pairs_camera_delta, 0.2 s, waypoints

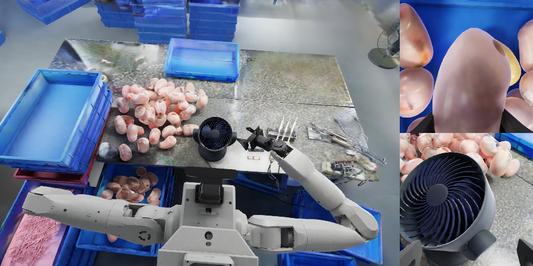R 230 7 1146, -67 -33 67, 68 -64 37, 83. L -399 563 1312, -20 66 73, -98 -18 -10, 49. Camera 1304, 2 -50 -87

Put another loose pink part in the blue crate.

R: position x=+0 y=+0 z=+1 rotation rx=+0.1 ry=-0.1 rz=+0.4 grip=+1 | L: position x=-2 y=+71 z=+63 rotation rx=-0.2 ry=+0.0 rz=-0.7 grip=-41
